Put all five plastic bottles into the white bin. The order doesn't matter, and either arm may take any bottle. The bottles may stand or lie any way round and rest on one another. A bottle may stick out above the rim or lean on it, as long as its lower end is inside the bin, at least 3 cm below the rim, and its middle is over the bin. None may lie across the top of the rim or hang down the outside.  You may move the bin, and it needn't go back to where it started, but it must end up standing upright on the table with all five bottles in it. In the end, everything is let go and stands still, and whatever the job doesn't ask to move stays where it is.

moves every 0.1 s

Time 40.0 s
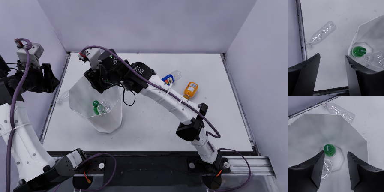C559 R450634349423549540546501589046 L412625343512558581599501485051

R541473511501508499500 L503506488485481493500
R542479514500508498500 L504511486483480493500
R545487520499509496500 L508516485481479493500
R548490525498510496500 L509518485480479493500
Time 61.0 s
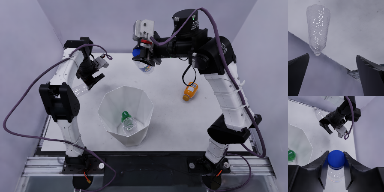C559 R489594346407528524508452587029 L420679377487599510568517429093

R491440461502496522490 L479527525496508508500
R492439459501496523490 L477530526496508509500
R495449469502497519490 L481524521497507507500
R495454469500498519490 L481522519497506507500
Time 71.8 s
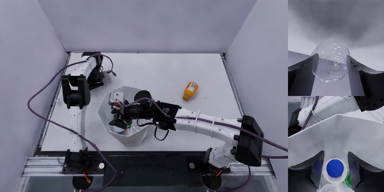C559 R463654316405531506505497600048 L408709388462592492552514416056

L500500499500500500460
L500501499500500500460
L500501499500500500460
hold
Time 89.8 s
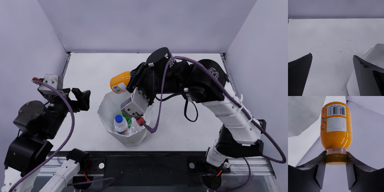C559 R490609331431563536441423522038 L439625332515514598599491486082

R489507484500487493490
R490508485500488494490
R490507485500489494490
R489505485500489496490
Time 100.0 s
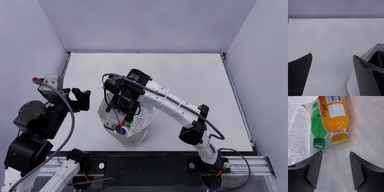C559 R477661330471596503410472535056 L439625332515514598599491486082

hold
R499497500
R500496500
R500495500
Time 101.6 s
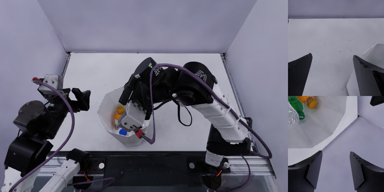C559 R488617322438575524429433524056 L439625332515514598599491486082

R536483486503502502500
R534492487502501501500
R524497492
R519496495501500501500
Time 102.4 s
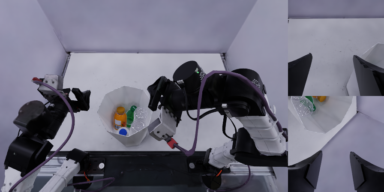C559 R507610315433570525434429524056 L439625332515514598599491486082

R504496499501498502500
R502500500
R501501500501497500500
R501501500
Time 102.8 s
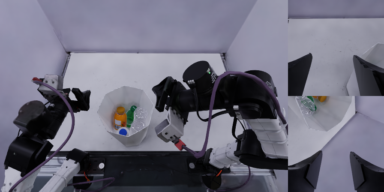C559 R510609313432569524435428524056 L439625332515514598599491486082

R501499501
R499499501
R497501502
R496502502
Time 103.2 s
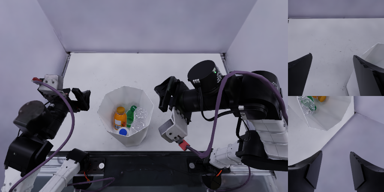C559 R512608313431568524436427523056 L439625332515514598599491486082

R496502502
R496502502
R496502502
R496502502
R496502502
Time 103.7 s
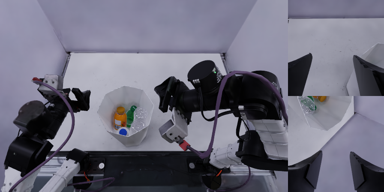C559 R512608313431568524435427522056 L439625332515514598599491486082

R496502502
R496501502
R498500502
R500498501
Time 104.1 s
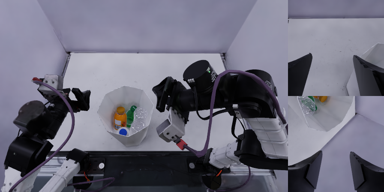C559 R510610314432570523434428522056 L439625332515514598599491486082

R501497500
R501497500
hold
hold
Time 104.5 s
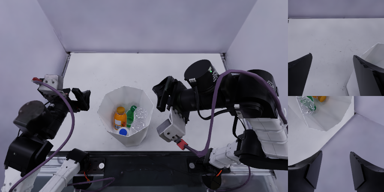C559 R510609314431569523435428522056 L439625332515514598599491486082

hold
hold
hold
hold
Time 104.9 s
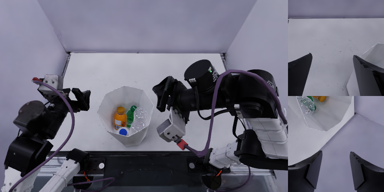C559 R510609314431569523434428522056 L439625332515514598599491486082

hold
hold
hold
hold
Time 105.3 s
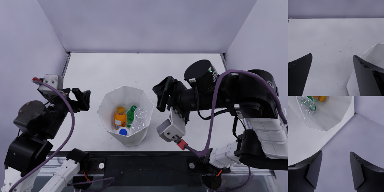C559 R510609314431569523434428522056 L439625332515514598599491486082

hold
hold
hold
hold
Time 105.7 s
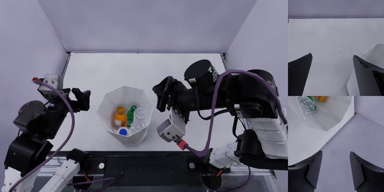C559 R510609314431569523434428522056 L439625332515514598599491486082

done
